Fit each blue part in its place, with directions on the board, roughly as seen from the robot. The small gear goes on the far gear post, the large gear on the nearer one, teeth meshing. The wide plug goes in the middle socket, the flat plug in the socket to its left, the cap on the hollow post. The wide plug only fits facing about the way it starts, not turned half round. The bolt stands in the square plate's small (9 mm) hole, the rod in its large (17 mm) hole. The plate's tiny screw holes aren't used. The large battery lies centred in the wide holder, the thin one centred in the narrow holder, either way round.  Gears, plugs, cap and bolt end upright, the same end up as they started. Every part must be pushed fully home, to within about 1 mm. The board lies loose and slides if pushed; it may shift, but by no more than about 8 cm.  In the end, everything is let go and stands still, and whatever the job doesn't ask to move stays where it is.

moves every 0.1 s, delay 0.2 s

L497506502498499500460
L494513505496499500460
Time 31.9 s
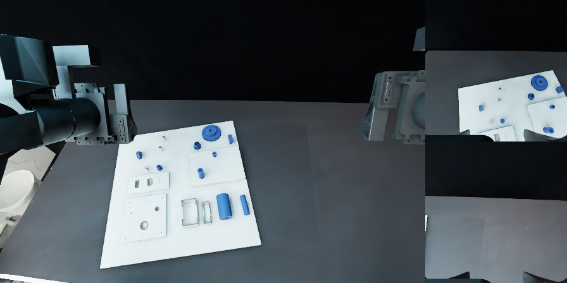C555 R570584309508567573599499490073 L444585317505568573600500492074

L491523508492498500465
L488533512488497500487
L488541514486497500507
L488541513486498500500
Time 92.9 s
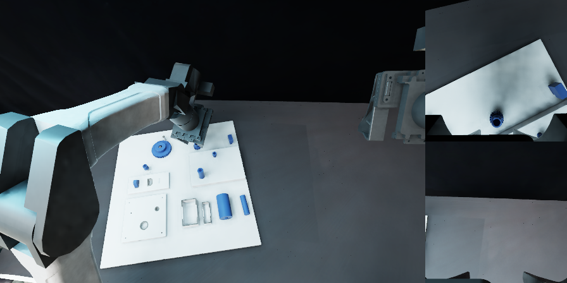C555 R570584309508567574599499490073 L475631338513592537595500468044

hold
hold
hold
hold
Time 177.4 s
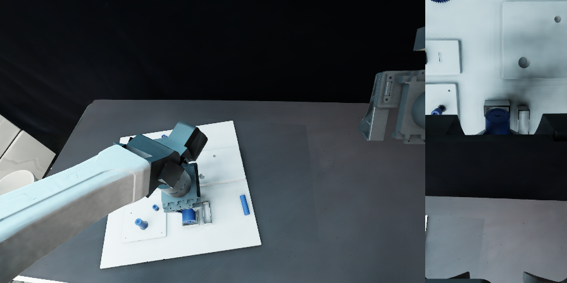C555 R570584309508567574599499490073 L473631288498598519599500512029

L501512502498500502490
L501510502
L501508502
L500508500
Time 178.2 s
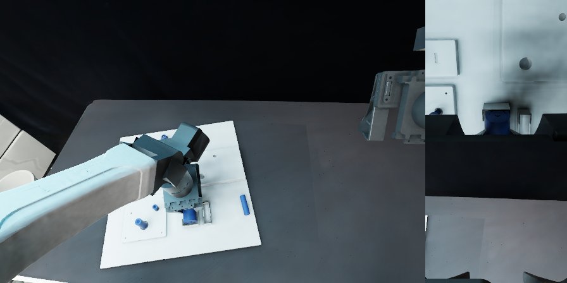C555 R570584309508567574599499490073 L473633289497598518599501512029

L500503500
L500502500
L500502500
L500502500
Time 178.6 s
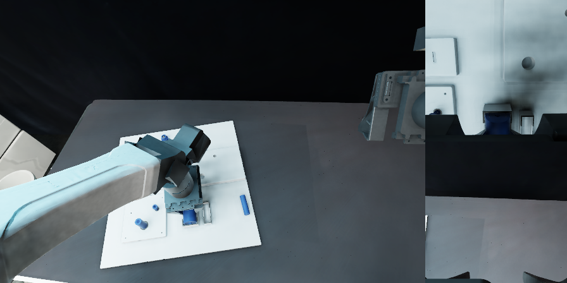C555 R570584309508567574599499490073 L473634288496599517599502512029

L500502500
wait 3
L500502500
L500502500
L500497500500500500514
L500492499500500500513
L501483499500500500512
L501475499
L505464500
L509457501
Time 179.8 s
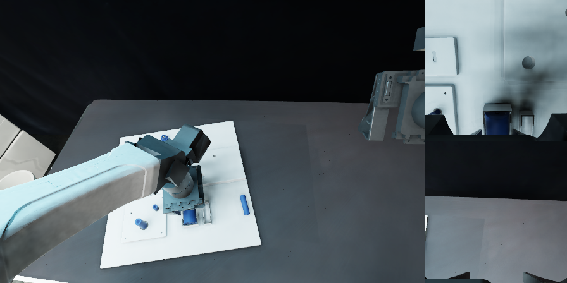C555 R570584309508567574599499490073 L473633288495599515599503512040

L520457500
L529461497
L536471496500498500500
L539482496498496501500
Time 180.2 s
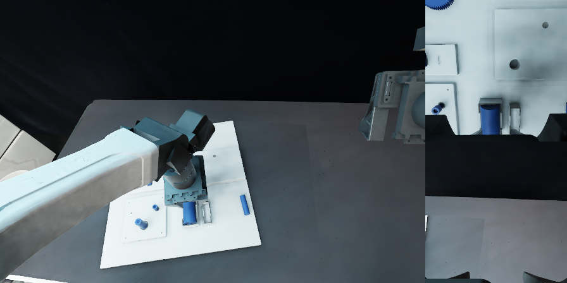C555 R570584309508567574599499490073 L479623290498598518599500511040

L524493495497495502500
L523497495497494503500
L525495497498494502500
L535497500499495501500
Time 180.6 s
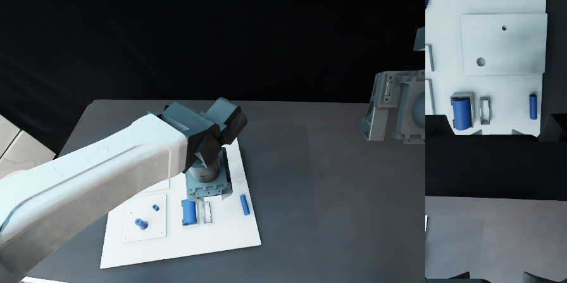C555 R570584309508567574599499490073 L490620290499598517599499512040

L539501501500496501500
L524501500500496501500
L517506500500496502500
L513509501500496502500
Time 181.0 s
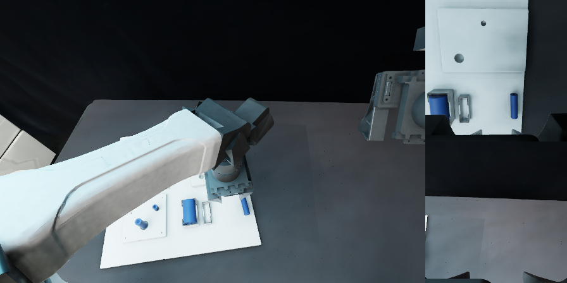C555 R570584309508567574599499490073 L502622290499599516599498514040

L516511502501497501500
L516509503
L514507505503499500500
L512506507504499499500
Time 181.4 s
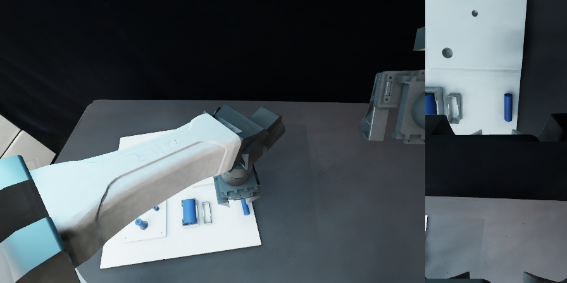C555 R570584309508567574599499490073 L504626289497599514599501516040

L511506508503499499500
L510506507503499500500
L508507505
L508507505
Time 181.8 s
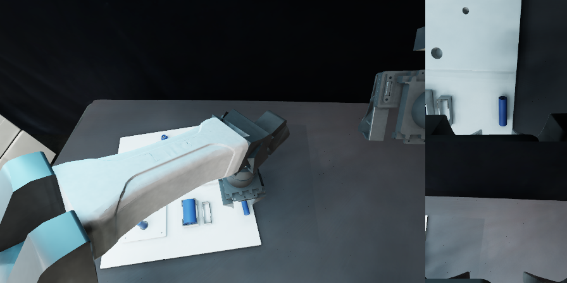C555 R570584309508567574599499490073 L506629290498599514599500516040

L508507505503499500500
L506505504
L505503503
L503502502
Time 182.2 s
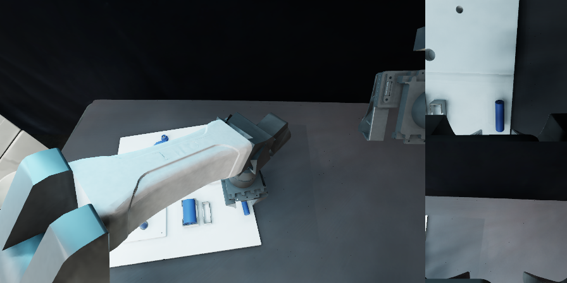C555 R570584309508567574599499490073 L508631291498599515599499517040

L502502501
L502502501
L501502501
hold
L500500502
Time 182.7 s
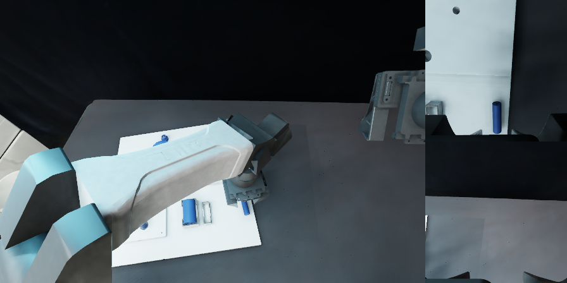C555 R570584309508567574599499490073 L508631291499599515599499517040

L500499503
L500499502
L501498502
L501498501
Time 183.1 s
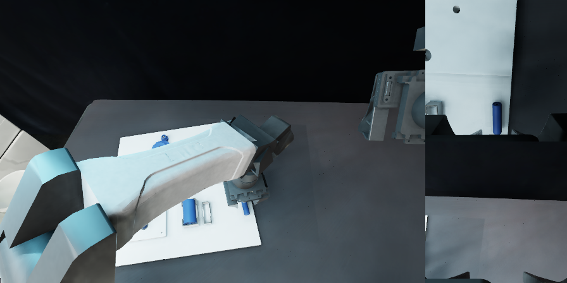C555 R570584309508567574599499490073 L508632291497599516599500517040

L501498501
L501498501
L501503502500500499490
L500508503500500499490
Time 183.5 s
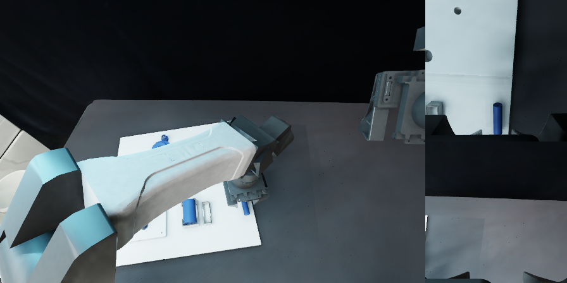C555 R570584309508567574599499490073 L508632291497599517598500517040

L499511504500500500495
L498513503
L496514502
L495513502
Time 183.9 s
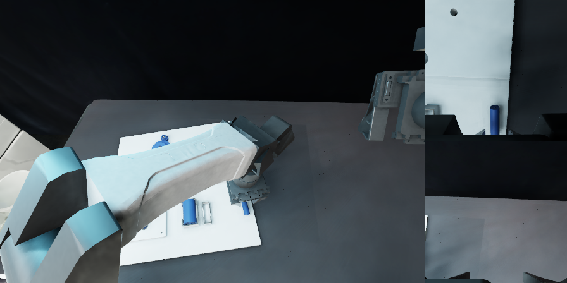C555 R570584309508567574599499490073 L509633292498598517598499517030

L494514501
L492515500
L491514498
L491511497
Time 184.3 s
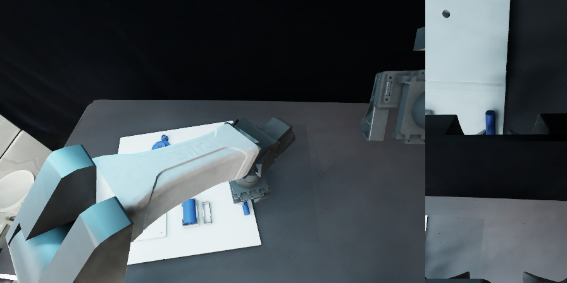C555 R570584309508567574599499490073 L511635293499598518598498517030

L491509497
L490508497
L490508497
L491508497
L492507497
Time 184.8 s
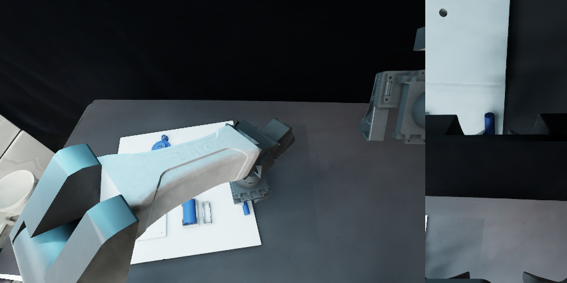C555 R570584309508567574599499490073 L510636293498598518598498517030

L495504499
L497502500
L498500501
hold
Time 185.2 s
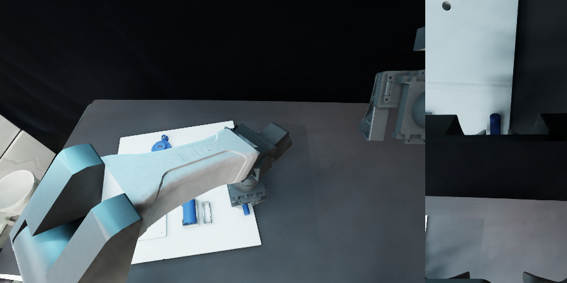C555 R570584309508567574599499490073 L509638292497599517598500517030

hold
hold
hold
hold
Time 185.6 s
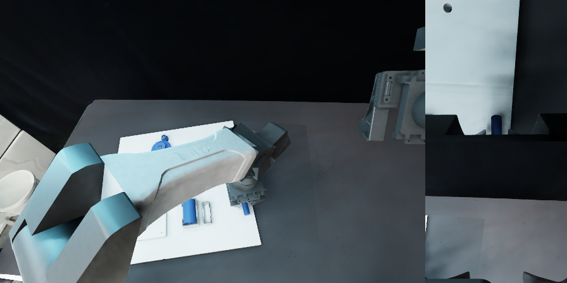C555 R570584309508567574599499490073 L508638293497599517599500517030

L500499499500500499470
L500499499500500499470
L501499500500500499484
L501499500500500499488
L501499500500500499488
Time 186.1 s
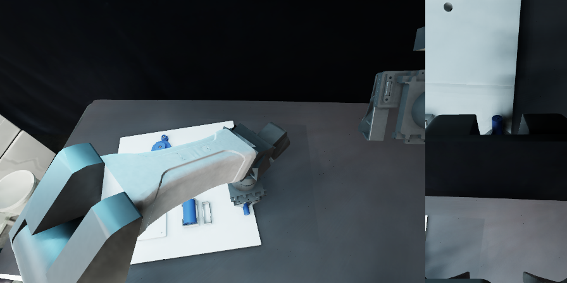C555 R570584309508567574599499490073 L508638293497599517599500517012

L501499500500500499488
L502495501501500499490
L503491502502500498490
L504485503503500497490
L505479504504500495490
L503471503504500495490
L501463503504500495490
L496456501503500497490
L491451499
L483452497
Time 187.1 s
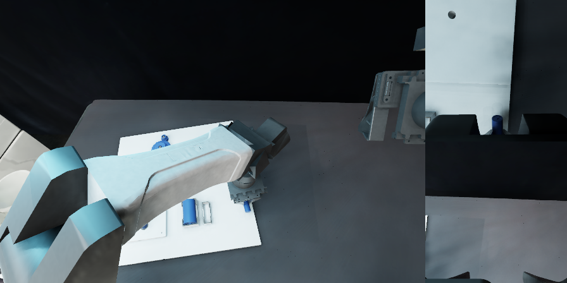C555 R570584309508567574599499490073 L508633293500598520598497517012

L477454496502502499490
L470464493502503500490
L466475490502504501490
L462491487500505503490
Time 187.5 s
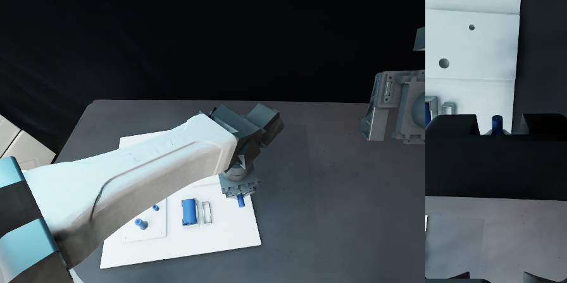C555 R570584309508567574599499490073 L503622294502597522598494517012

L462500487500505504490
L468506491500504502490
L477508495502503500490
L489504501503503498490
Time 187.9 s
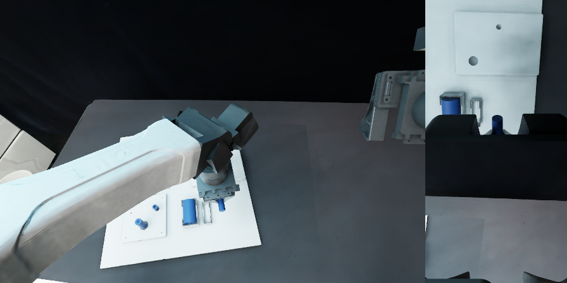C555 R570584309508567574599499490073 L490623289498598519599499514012

L495503504504502497490
L498502505505502496490
L497503504505501496490
L498501504504501497490
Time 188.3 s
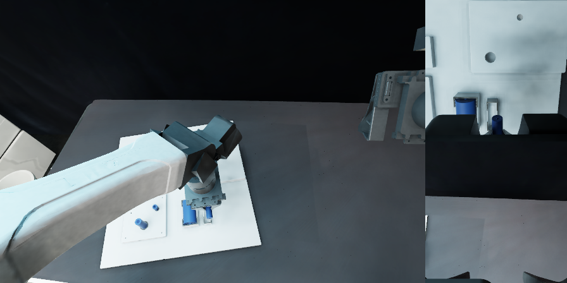C555 R570584309508567574599499490073 L485628288497598519599500513012

L502499505504501497490
L503498506504501497490
L503500504503501497490
L502499503503500497490
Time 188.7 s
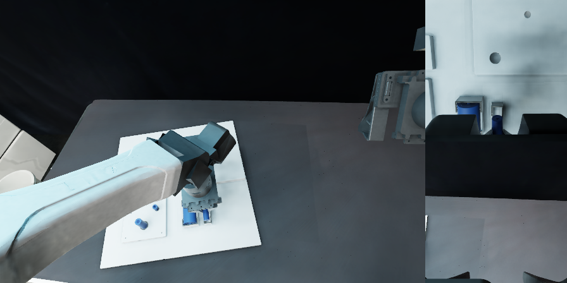C555 R570584309508567574599499490073 L484631288498598520599500512012

L502499503503500498490
L503499503502500498490
L504497504502500498490
L503496503502500498490
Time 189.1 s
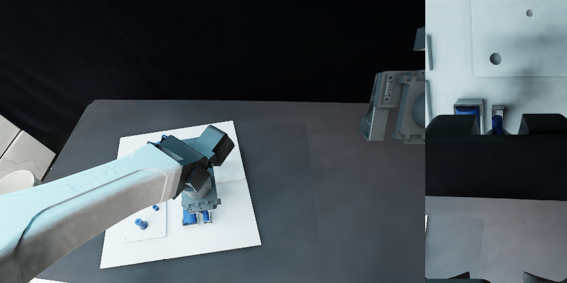C555 R570584309508567574599499490073 L483633288498598521599499512012

L502496502
L502496502
L502495502
L502495502
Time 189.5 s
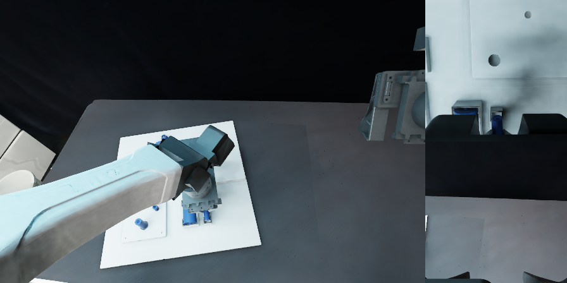C555 R570584309508567574599499490073 L484633289499598522599499512012

L502495502
L502495502
L502495502
L502495502
L502495502
L502496501
L502497501
L501498501
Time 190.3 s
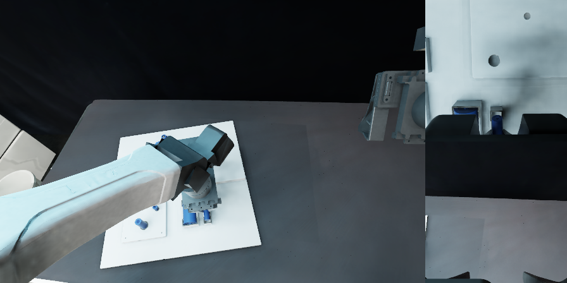C555 R570584309508567574599499490073 L484632289499597522599498512012

L501498501
L501498501
hold
hold
hold
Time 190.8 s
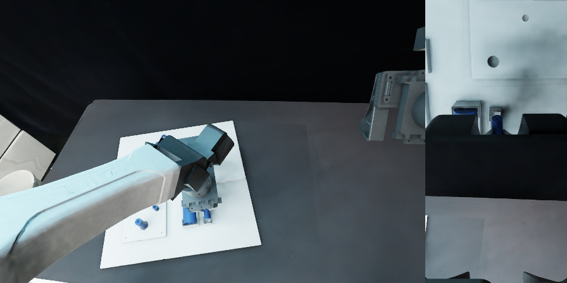C555 R570584309508567574599499490073 L484632289500597523599497512012

hold
L500502498
L500504497498500501490
L499506497
L499508496497500502490
L499509496496500502490
L498511495496500503490
L498513495495500503490
L497515494494500504490
L497517494494500504490
L497517494494500504490
L497514494495500504490
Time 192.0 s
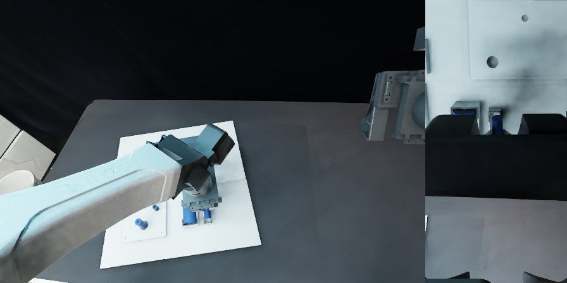C555 R570584309508567574599499490073 L484633289499598522599498512012

L497513495495500503490
L498512496496500503490
L499512498497500502490
L499512498497500502490
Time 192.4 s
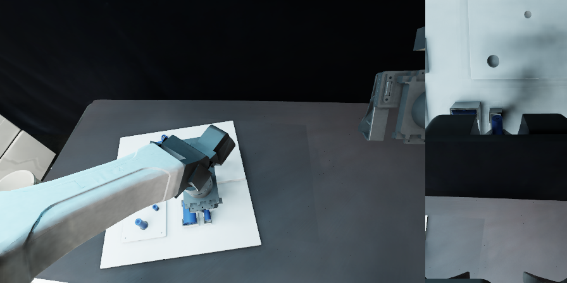C555 R570584309508567574599499490073 L484634289498598521599499512012

L499512498497500502490
L499512498497500502490
L499512498497500502490
L499512498497500502490
L500510499
L500505500
L501502501
L501502501
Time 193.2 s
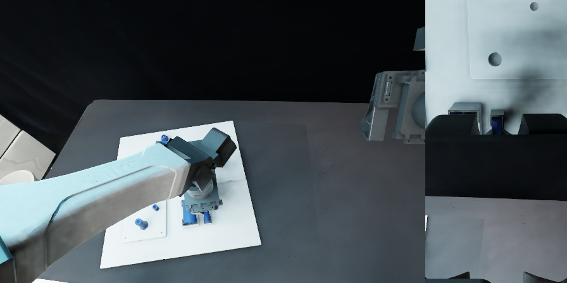C555 R570584309508567574599499490073 L484636288496598518599501512012

L501502501
L501502501
L501502501
L501502501
L501502501
L501502501
L501502501
hold
L501497500500500500519
L500492499500500500519
L500482499500500500517
L501472499
L500461498
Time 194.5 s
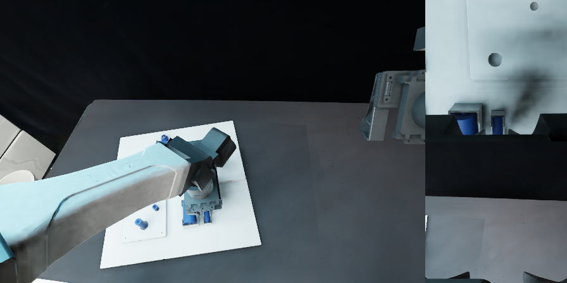C555 R570584309508567574599499490073 L484636289497598518599501512031

L496455494
L491452490
L488449488497499502500
L482447491500500502500
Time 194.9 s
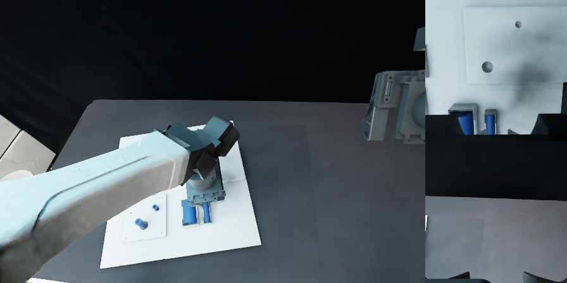C555 R570584309508567574599499490073 L486628292498598520599500512030

L476446494502501502500
L468448498507502502500
L462450503511504503500
L455453509515505504500
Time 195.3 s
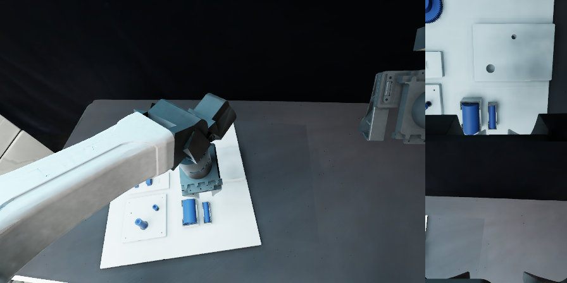C555 R570584309508567574599499490073 L484616294499597523599498512030

L450454515517506505500
L449458517518506506500
L452462519519507506500
L463469515517507505500
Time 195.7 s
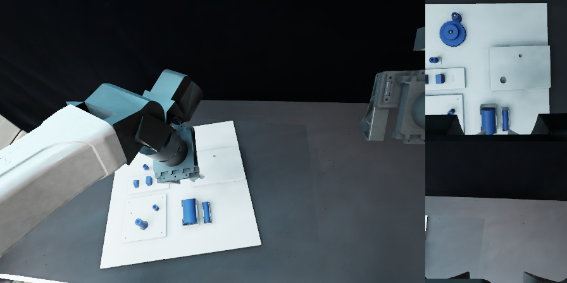C555 R570584309508567574599499490073 L472605300501593536600495509030

L464472514517506505500
L462474514517506505500
L466479510514505505500
L467477510514506505500
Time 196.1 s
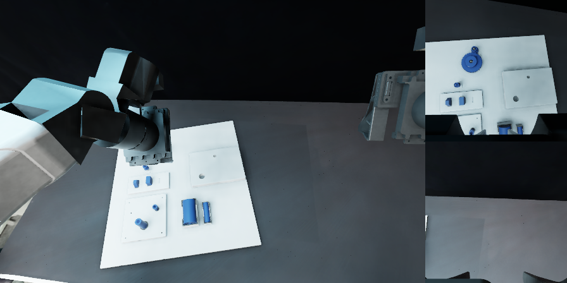C555 R570584309508567574599499490073 L462597307502586551600496503030

L471478509514507504500
L474479507513507503500
L481484501509505502500
L487485499508506501500
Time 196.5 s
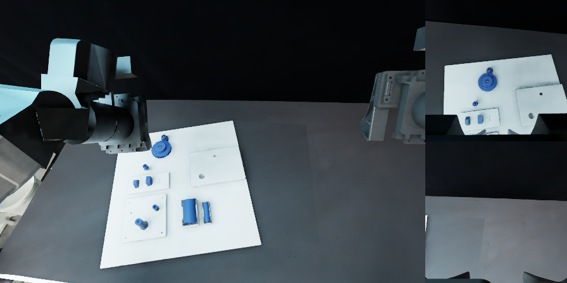C555 R570584309508567574599499490073 L451592314500578563600499501030

L490488497507505501500
L488488496506504501500
L489488495506504501500
L491489494505503500500
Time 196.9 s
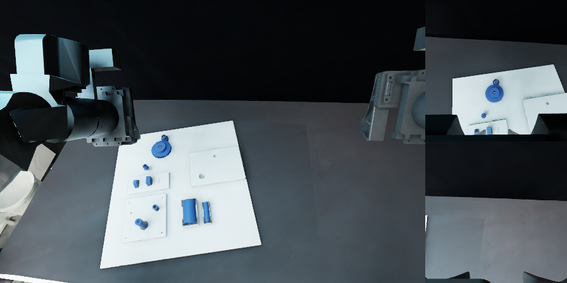C555 R570584309508567574599499490073 L447589317502573568600500497030

L493490493505503500500
L493491492504503500500
L494492492504503501500
L494492491503502501500
